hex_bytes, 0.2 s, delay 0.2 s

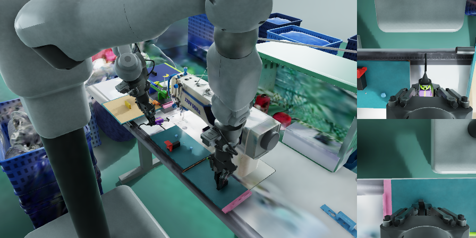R 134 675 585, 1 100 -1, -62 1 79, 11. L -111 657 911, 20 97 15, -61 1 79, 25. Camera 711, 0 58 82, 100 0 0

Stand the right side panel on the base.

8167F97A1800800800FFF7AA88A6D98F9775700FFF
